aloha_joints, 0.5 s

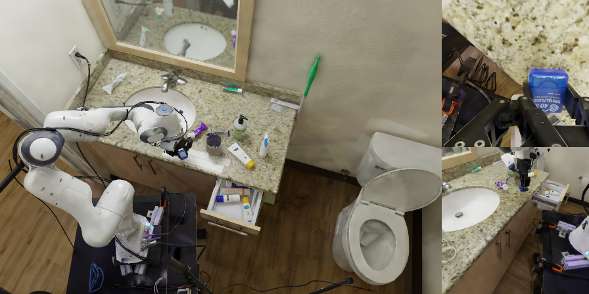R joints 68 44 -95 -149 49 128 88, 239 334 59, 9 -9 -99, 91 41 4, 39. Camera 406 -275 1332, 2 45 -89, 100 -4 0
[1.186, 0.772, -1.663, -2.593, 0.855, 2.227, 1.529, 0.45]

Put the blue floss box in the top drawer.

[0.843, 0.733, -1.724, -2.612, 0.821, 2.267, 1.541, 0.00]
